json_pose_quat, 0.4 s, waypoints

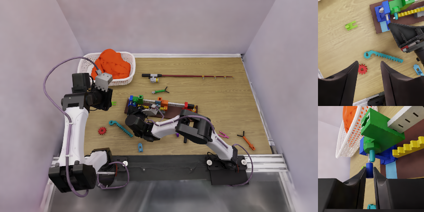R 297 189 79, 97 15 -18, -8 -54 -84, 12. L 249 291 213, 60 -26 -76, -40 -92 0, 41. Camera -183 49 938, 49 -1 -87, -1 -100 1
{"right": {"position": [0.297, 0.189, 0.079], "rotation": [0.355, -0.696, 0.326, -0.533], "gripper": 0.012}, "left": {"position": [0.249, 0.291, 0.213], "rotation": [0.073, 0.918, -0.189, 0.340], "gripper": 0.041}}

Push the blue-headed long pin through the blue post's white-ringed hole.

{"right": {"position": [0.307, 0.187, 0.081], "rotation": [0.289, -0.687, 0.326, -0.582], "gripper": 0.000}, "left": {"rotation": [0.074, 0.918, -0.190, 0.340], "gripper": 0.042}}
